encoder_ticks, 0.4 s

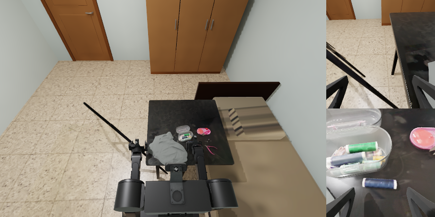R joints -2 4 1 -104 -4 0 60, 441 -206 37, 72 2 -70, 4 -100 1, 78. L joints -4 -5 2 105 4 0 -33, 441 241 70, 93 2 -38, 2 -100 -2, 99. Camera -98 65 1167, 63 -2 -78, -2 -100 1
2026,2092,2063,870,2007,2046,2727,78,1998,1988,2070,3244,2097,2048,1673,99

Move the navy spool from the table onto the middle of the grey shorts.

2013,2101,2060,898,1985,2069,2718,78,1998,1988,2070,3244,2097,2048,1673,100
